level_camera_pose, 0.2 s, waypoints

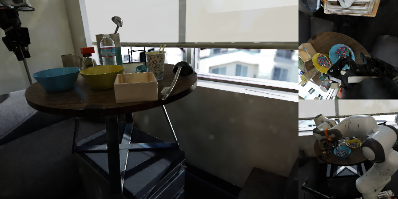R -492 79 719, 21 96 -16, -88 26 39, 43. Camera 216, -2 37 93, 100 5 0
R377520430521596484412526539043

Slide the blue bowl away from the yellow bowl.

R380524444537591483417541538042
